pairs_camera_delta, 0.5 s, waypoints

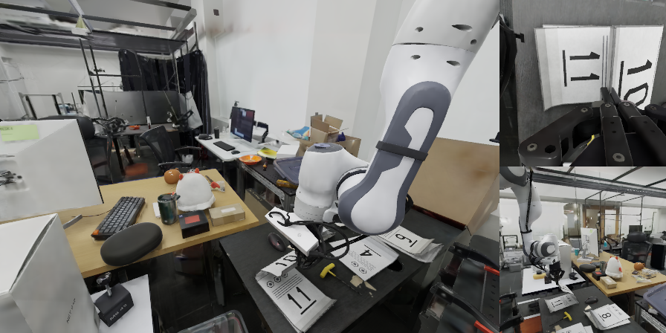R 146 269 576, -4 91 42, -56 -37 74, 3. Camera 615, 0 -93 -36

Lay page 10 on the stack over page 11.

position x=+37 y=+126 z=-6 rotation rx=+0.3 ry=-0.9 rz=-0.1 grip=-3
